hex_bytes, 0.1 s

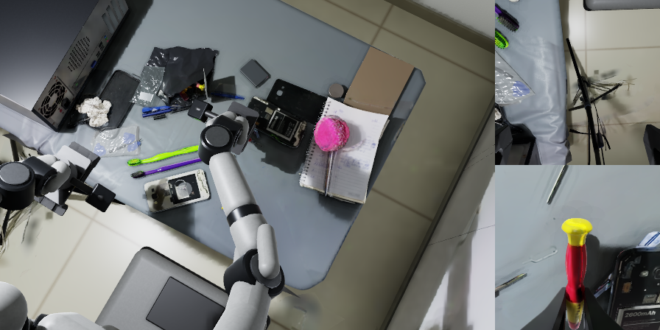R -34 1385 373, 4 99 11, 44 -12 89, 12. L -364 1246 230, 0 100 -2, -51 -2 -86, 89. Camera 1438, -1 98 21, 100 1 0

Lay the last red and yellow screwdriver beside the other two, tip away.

8108047F4800800800FFF800800800800800800027
